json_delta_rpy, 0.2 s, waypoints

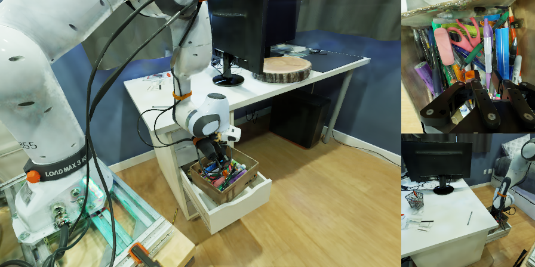R 470 -79 -198, 1 0 -100, 33 94 1, 27. Camera -33 -487 432, 58 59 -57, 66 -74 -9

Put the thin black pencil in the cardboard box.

{"arm": {"position": {"x": -7.7, "y": 9.9, "z": 78.7}, "rotation": {"roll": 0.1, "pitch": 0.5, "yaw": -2.3}, "grip": 0.29}}
